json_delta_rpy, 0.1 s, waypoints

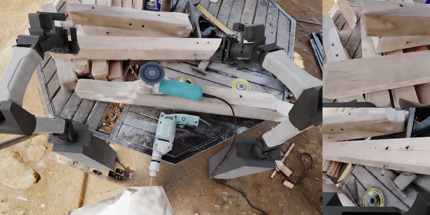R 364 -206 173, 46 65 -61, 37 -76 -53, 44. L 339 442 214, 74 2 -67, 1 -100 -1, 74. Camera -214 6 901, 41 2 -91, 7 -100 1

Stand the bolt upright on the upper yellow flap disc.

{"right": {"position": {"x": -7.2, "y": -46.0, "z": -5.5}, "rotation": {"roll": -7.0, "pitch": 1.1, "yaw": -3.0}, "grip": 0.59}, "left": {"position": {"x": -0.2, "y": -0.7, "z": -0.7}, "rotation": {"roll": -0.1, "pitch": 0.1, "yaw": -0.1}}}
